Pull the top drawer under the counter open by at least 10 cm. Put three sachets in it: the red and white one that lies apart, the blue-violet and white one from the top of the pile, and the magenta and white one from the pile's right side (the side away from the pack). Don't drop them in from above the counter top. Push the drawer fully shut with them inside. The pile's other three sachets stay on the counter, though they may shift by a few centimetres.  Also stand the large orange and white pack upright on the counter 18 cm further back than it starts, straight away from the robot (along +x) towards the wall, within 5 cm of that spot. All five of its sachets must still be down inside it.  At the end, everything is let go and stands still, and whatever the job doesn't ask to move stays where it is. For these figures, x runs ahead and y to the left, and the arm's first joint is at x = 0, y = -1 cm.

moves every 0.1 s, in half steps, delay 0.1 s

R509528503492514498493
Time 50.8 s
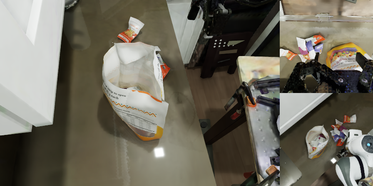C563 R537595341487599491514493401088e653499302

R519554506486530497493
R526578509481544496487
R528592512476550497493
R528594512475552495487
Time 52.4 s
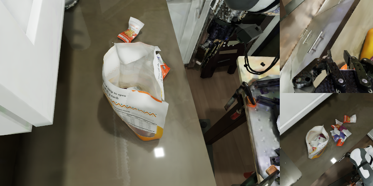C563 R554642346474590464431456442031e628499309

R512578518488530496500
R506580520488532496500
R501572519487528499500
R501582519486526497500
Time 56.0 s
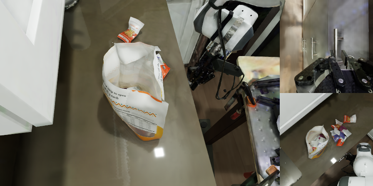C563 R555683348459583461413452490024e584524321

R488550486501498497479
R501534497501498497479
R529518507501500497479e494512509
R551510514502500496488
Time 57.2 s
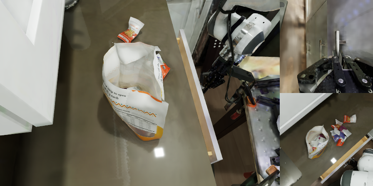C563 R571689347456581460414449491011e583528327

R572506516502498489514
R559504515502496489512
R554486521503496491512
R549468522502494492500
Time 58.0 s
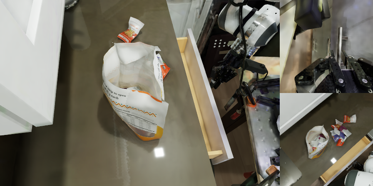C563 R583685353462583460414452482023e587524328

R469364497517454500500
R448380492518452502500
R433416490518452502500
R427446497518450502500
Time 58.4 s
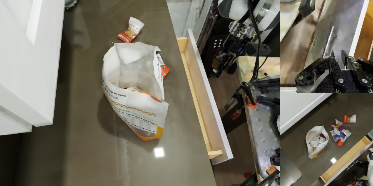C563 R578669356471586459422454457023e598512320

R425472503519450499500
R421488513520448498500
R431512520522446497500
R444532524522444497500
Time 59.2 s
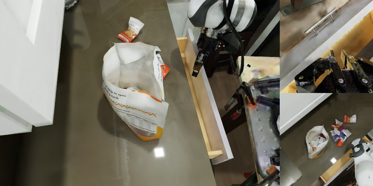C563 R559670357487593465457463418023e592514314

R547530533519450499500e491510511
R557512534519452499500
R575504536519452499500
R500500500500500500500
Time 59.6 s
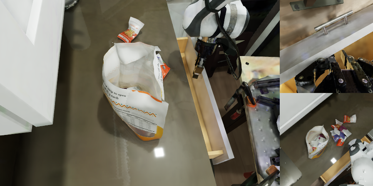C563 R561675359493595469474468409023e588518314

R500500500500500500500
R494500495496508498500
R496500498
R496500498
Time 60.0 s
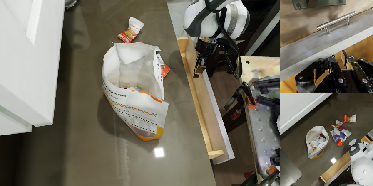C563 R562675360493595469477468408023e588518314

hold
hold
hold
hold
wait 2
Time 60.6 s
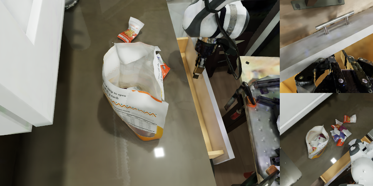C563 R561675359493595469476468408023e588518314

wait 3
R507498503504492499500
R515498507507482500500
R521500510512474499500
R526500514514468500500
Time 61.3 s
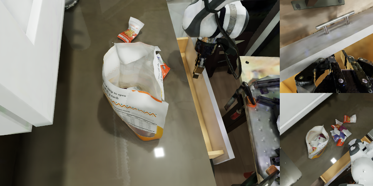C563 R561675360494595469477468408023e588518314

R544500518516466499500
R561500519516466499500
R575498521516466499500
R585498522516470499500
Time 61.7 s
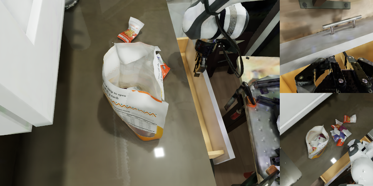C563 R563675362497596473489473404023e588518314

R588496522515472497500
R575494517511480498500
R565492514509482499500
R556490510507484500500
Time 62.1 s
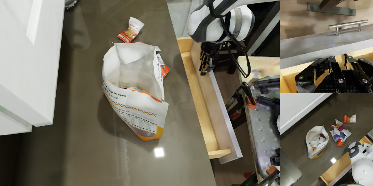C563 R570676365500597477498477403023e588517314

R548488510508484502500
R547488512508484502500
R547488512508484502500
R548488513508484502500
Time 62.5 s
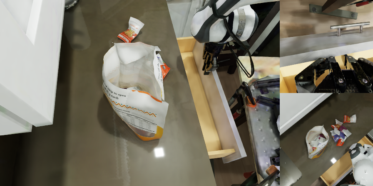C563 R574676365501598479503479402023e589517315

R547488512507486500500
R543488509507488500500
R537488508507490500500
R532488507506492501500
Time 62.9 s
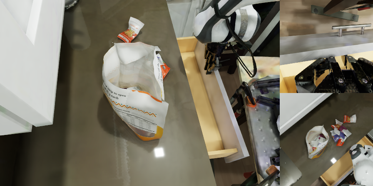C563 R576677366502598480506480402023e589517315

R529488507506492501500
R528488505506492501500
R528488505506492501500
R527488504504494499500
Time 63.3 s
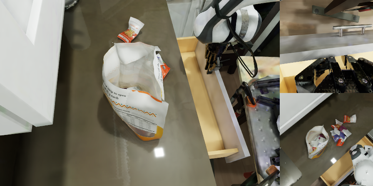C563 R577676367502598481507481402023e590516315

R520488501
R512490499
R501494497
R495496496
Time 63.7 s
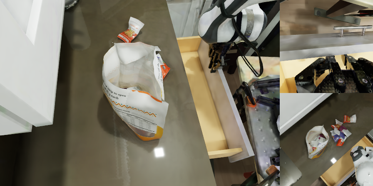C563 R581675367503598483509482402023e592515315

R492500496
R493500497
R493502497
R493502497
R493502500
R494500499
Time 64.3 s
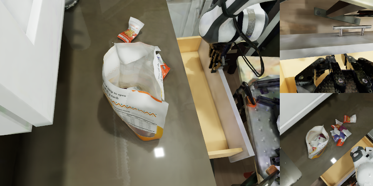C563 R580675367503598483510482402023e592515315

R496500501
R497500502
hold
hold
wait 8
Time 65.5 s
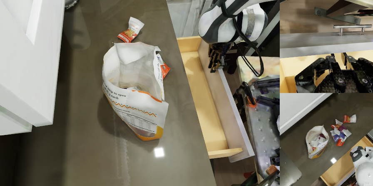C563 R580675367503598483510483402023e592515315

hold
R489460498501500504500
R478416496501498509500
R463376492499496513500
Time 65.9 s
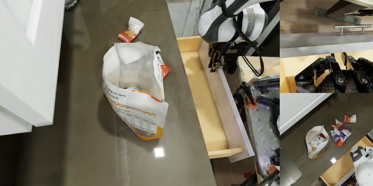C563 R580673368503599484510484402023e594513314

R454350478498494518500
R442344465496494522500
R433348456495494528500
R414362450494494531500
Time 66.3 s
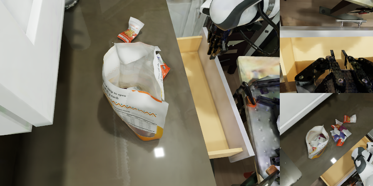C563 R573655371501599488513488402023e611504310

R401374451494494531500
R400402457495492528514
R402426463496492522514
R404444474500490517512
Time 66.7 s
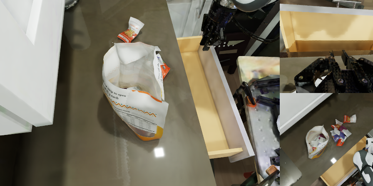C563 R559637367487598486517489402030e632499312

R402462480500492514518
R395472482500492514514
R393482486502492513512
R396492494503488512514
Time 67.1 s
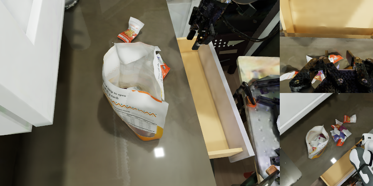C563 R545630364478596485520490403050e633499311

R395500499505488511511
R393504503508488512509
R391508504508488512511
R391508504508488512511
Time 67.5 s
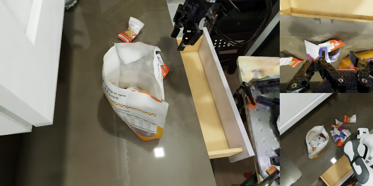C563 R531628361471594484523491403064e623500309

R397510505510488510509
R420512507507490507500
R431512506506490505511
R440510505505490507510
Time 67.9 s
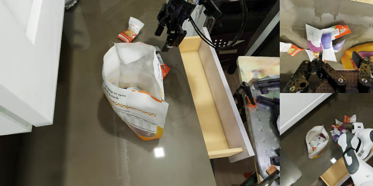C563 R518627361467593486526495404074e613502305

R445508504505490507509
R451508502502490506500
R458508502502492506500
R465510502501492504500
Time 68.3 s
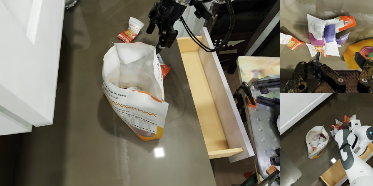C563 R511627361464592487527497404084e608504303

R470510502502492503500
R472510502502492503500
R471510500501492504500
R472510502501492504500
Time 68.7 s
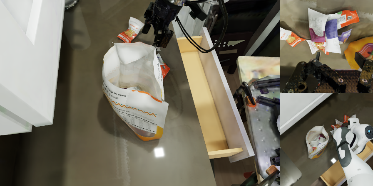C563 R507627361463592487528498404084e605505303

R478510503501494504500
R485510503501494502500
R489510502501494502500
R491510501501494502500
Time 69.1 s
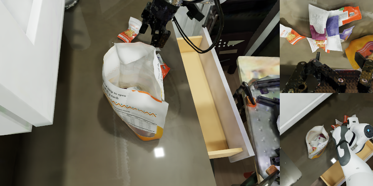C563 R505627361462592487529498404084e604506302

R491510501501494502500
R491510501501494502500
R494510502
R494508502
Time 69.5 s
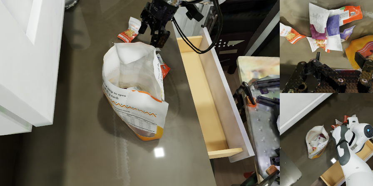C563 R504627361462591487530499405084e603506302

R497504502
hold
hold
hold
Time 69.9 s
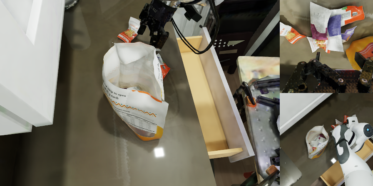C563 R504629361462592487531499405084e602507302

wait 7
R489526491
R475552485498498501500
R471566486
R467586491
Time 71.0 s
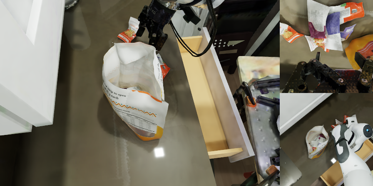C563 R502630359460591485531498405084e600508302

R462596497504498495500
R463588503507498495500
R467578508507498495500
R472562512508500497500
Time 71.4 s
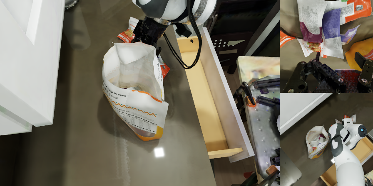C563 R498641356461591483533496406084e591513301

R476548514506500498500
R481532515507502500460
R487520516506502501460
R491512516506500501460
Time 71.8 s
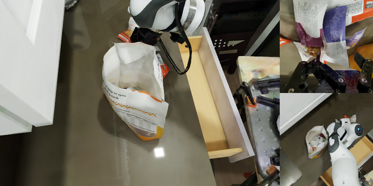C563 R496648355462591483533496406077e586517301

R495508513507500500460
R496508512507500500460
R495508511506500498460
R497508509504500499460
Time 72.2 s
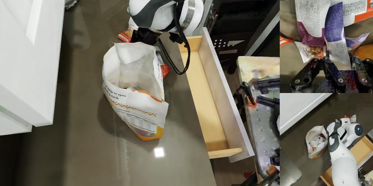C563 R495648356462591484533497406040e585518301

R500508507503500498466
R502508506503502498475
R505508507502502499484
R508508502499500498492
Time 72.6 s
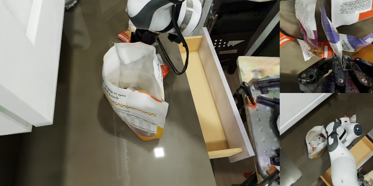C563 R494648357461591486533499406007e585518301

R509508499499500498495
R509508499499500498495
R509508499499500498495
R509508499
R509508499
R509506499
R509506499
R508498494
R509490489
R510480486
R513470484
R521452485
R531432488
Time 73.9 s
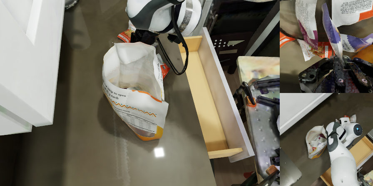C563 R494648357462591486533499406005e585518301

R545396491
R552364491
R539376483495502503495
R525402473493502505495
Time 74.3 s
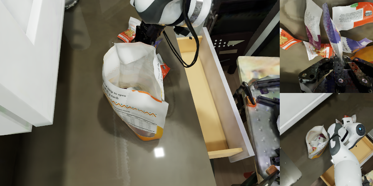C563 R500641360464593489533501406005e590514301

R515436468492502506495
R507460468494500502495
R504472473
R499472477
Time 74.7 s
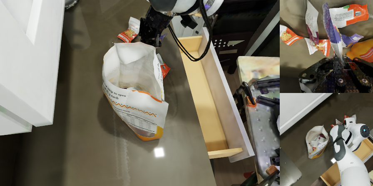C563 R502634359463592487533500405005e598509302

R496470481
R499474488
R503482493
R504492499
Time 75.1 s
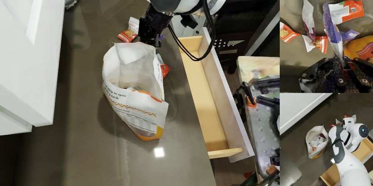C563 R502631357462592486533499406005e600508301

hold
R501504502
R498506501
R497506502
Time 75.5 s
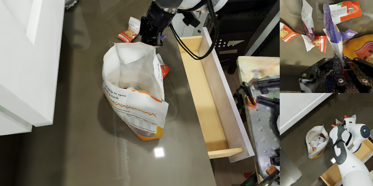C563 R503630356462591485532498405005e601507302

R495504503
R495504503
R495504503
R495504503
R495504503
R495504503
R495504503
R495502503
R495500503
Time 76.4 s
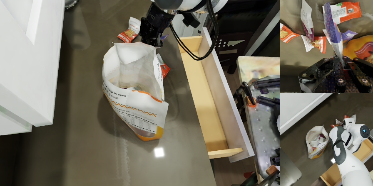C563 R503631356463592485533498406005e601507301

R496498505
R498498504
hold
hold
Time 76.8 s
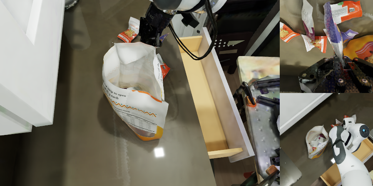C563 R502631357463592486533499406005e601507301

hold
R531490506499498491495
R559480508499494481495
R583470508499492474495
R570466500496496481495
R575470490495496486495
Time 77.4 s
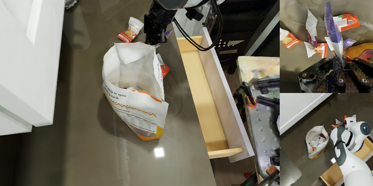C563 R509630360472595487536498407005e602506302

R587480482494496487495
R605490479493496486495
R592494475492498488495
R593496473490498492495
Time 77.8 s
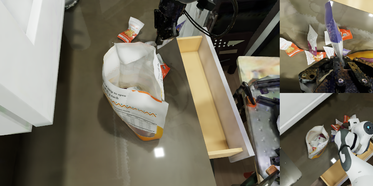C563 R519628363481597488537496407005e609504304

R596500470491498494496
R604506472491498494496
R589504471491498497496
R587508472492498498496
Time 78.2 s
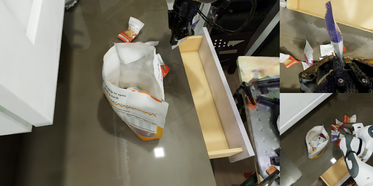C563 R532629364487598487538493408005e616501307

R588514473492498498496
R595520476493498497496
R578518476494500499496
R569532477494500499496
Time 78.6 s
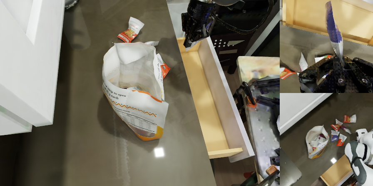C563 R545632364491598485539489408005e623500309

R559548476496498501496
R560566478496498498496
R548560482
R534572486497496499496
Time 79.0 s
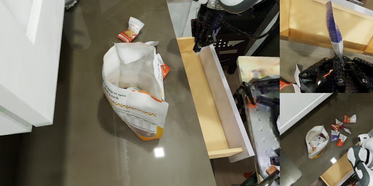C563 R554638362494598483538487408005e625500310

R520584491497496499496
R513600494499496498496
R511590498501494494496
R508596502503494493496
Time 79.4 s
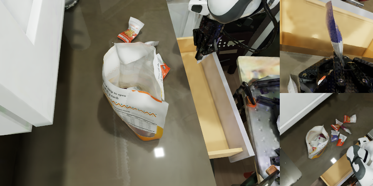C563 R557648360494598480538484409005e615502308

R503598505504494495496
R498602508
R500586510
R501588512
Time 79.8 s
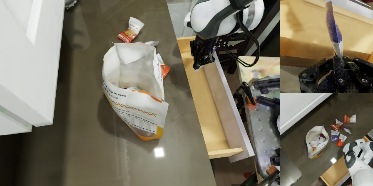C563 R558662359497598481539483409005e599509306

R498590511
R495594511
R498582511
R499576513
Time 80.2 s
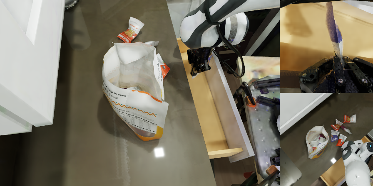C563 R558674359498598481539483409005e588517308

R498566511
R495558511
R495548511
R495540511
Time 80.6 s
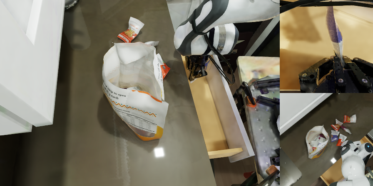C563 R559684360499598480539482410005e580524311

R497532509
R497526509
R498522508
R498522508
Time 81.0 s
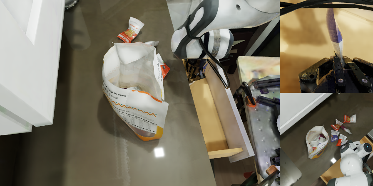C563 R558689360499598480539482410005e577528312

R498522508
R500518510
R500512510504500502540e499506513
R500506510504500502540
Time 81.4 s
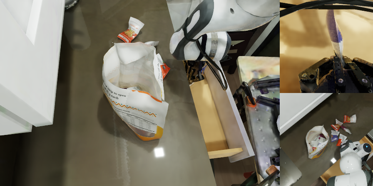C563 R558692360499598480539482410006e576530313

R500500507504500502540
R501498509504500502535
R503498508504500502526
R502498503502500503517
